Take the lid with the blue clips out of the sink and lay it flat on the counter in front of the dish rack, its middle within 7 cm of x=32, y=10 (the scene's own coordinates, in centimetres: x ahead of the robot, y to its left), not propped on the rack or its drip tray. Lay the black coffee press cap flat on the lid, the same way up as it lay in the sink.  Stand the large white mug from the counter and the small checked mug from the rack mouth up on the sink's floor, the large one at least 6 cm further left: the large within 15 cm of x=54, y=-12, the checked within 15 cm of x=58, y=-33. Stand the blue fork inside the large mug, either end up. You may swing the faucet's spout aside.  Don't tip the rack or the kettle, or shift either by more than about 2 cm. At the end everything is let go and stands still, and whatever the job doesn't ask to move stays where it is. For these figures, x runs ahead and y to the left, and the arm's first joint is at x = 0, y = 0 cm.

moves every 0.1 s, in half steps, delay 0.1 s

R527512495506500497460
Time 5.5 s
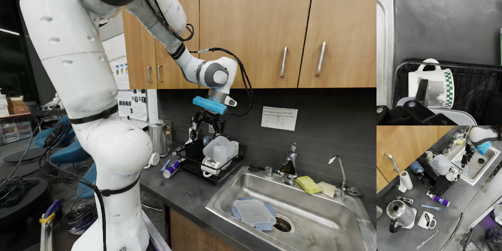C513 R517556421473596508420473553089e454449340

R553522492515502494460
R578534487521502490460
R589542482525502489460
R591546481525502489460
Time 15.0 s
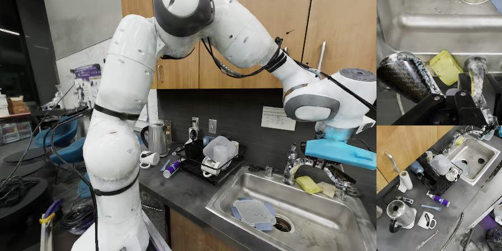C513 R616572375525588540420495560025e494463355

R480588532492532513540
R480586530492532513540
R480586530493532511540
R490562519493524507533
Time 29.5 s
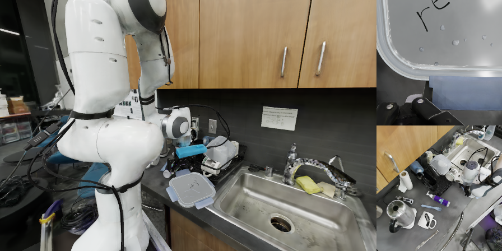C513 R487609418499600497416497446079e461452360

R471564543506464499490
R488562533506476497490
R501558524504484496490
R510552519506490497490
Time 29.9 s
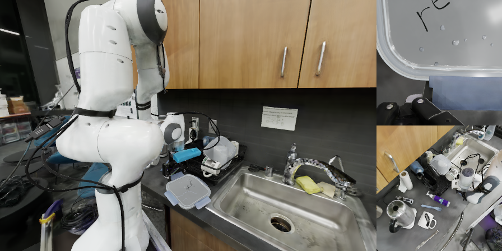C513 R482617422498600497424497435079e460455371

R514544516506494497490
R516536514506496497490
R514528514506496497490
R512524514506496497490
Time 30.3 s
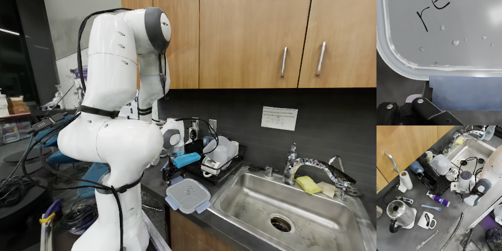C513 R482622422498600497425496434079e460458377

R512522514508498497490
R513522512508498497490
R513522512506498497490
R513516510506496497490
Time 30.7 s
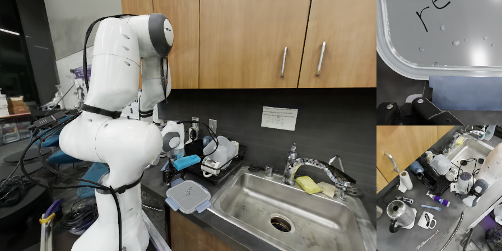C513 R482625423498600497425496434079e462460381

R513510510506496497490
R513506510506498497490
R513502510509498495490
R513502510509498495514
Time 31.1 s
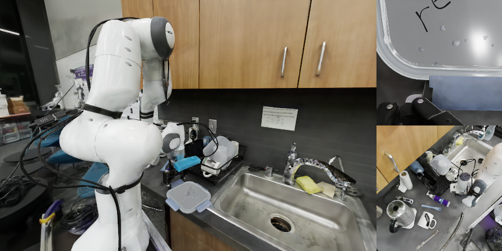C513 R482626423498600497425496434079e463461382

R511502509506498497510
R508502503504498496510
R506500501502498498505
hold
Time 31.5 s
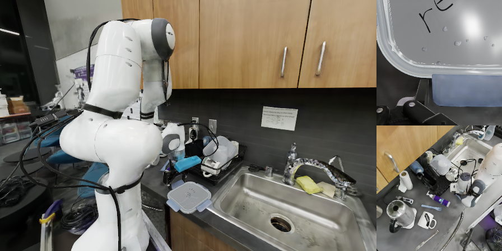C513 R483627424499600499425499433089e463462383

hold
hold
hold
hold
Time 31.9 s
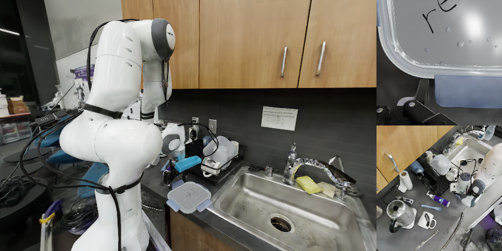C513 R483627424500600500426499433089e462462383

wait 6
R489484509
R482470518
R486434514500502500500
R495402505500506502500
R519408478499518506500
R538424450499528510500
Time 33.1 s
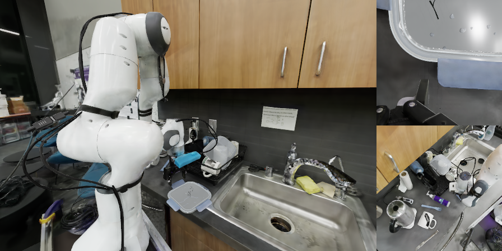C513 R484621427501600500426501433089e460459378

R550448431497532512500
R557466424497534512500
R561476427497536512500
R563480429496536514500
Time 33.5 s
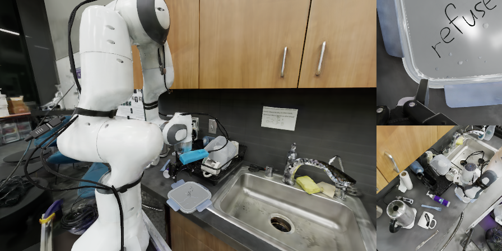C513 R494614417497600500415498447089e462454367

R544484449497526512500
R544484453499524512500
R548484451499526512500
R557484444498530514500
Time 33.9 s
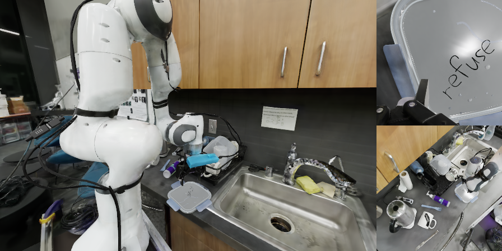C513 R502613409494600499408494460089e465453363

R545482457501524512500
R551482458501524512500
R557480458501526512500
R566482453500530514500
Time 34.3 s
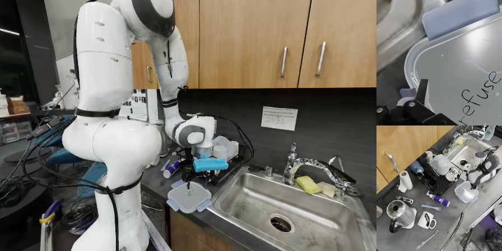C513 R510613400490599500404490473089e468453361

R555482464501524512500
R559486463501524510500
R563490461501526510500
R572492454499528512500
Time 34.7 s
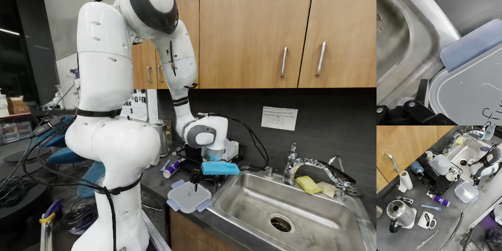C513 R517612394487599502402487485089e470453359

R563496461499522510500
R569502460497520510500
R573508458497522510500
R582510453495524509500
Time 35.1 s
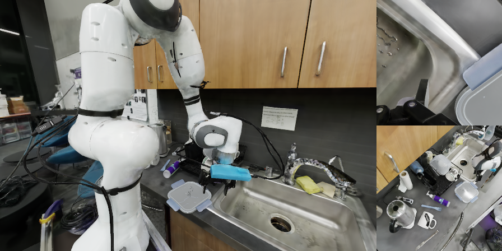C513 R527611387484599505401484499089e474454359

R571510460495518507500
R575514461495516505500
R579518461495516505500
R586520456497518506500
